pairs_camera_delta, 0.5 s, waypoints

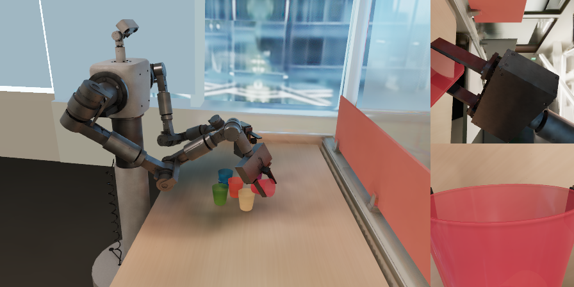R 222 185 1419, 49 82 32, -59 57 -57, 76. L 196 21 1554, 49 30 -82, 0 -94 -34, 94. Camera 808, 0 -94 -34

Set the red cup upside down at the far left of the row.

R: position x=-20 y=-90 z=+27 rotation rx=+14.0 ry=+30.3 rz=-1.9 grip=-16 | L: position x=+0 y=+0 z=+0 rotation rx=+0.1 ry=+0.0 rz=-0.1
